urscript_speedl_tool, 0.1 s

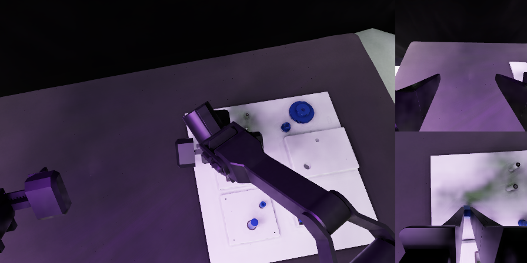R 38 723 284, -4 89 45, 100 0 10, 7. L -286 487 137, -14 68 72, 98 -3 21, 86. Camera 754, -1 91 41, 100 1 0

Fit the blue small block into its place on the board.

speedl(in_tool([0.009, 0.003, -0.055, 0.00, 0.00, 0.00]), a=5) # right
rq_move(255) # right
speedl(in_tool([0.000, 0.000, 0.000, 0.00, 0.00, 0.00]), a=5) # left
rq_move(0) # left
